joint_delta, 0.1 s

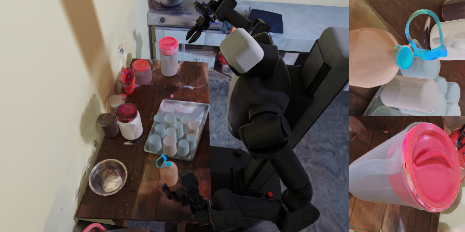R joints 29 -56 -56 -84 -19 37 82, 327 -631 209, 60 42 -69, 42 -89 -17, 44. L joints 39 24 34 -134 6 26 -69, 298 274 128, 47 -67 -58, -82 -57 -1, 92. Camera 243 688 1150, 8 -59 -80, -99 -13 0

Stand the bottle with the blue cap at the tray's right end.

R500500500500500500500501 L473503441519476503534500
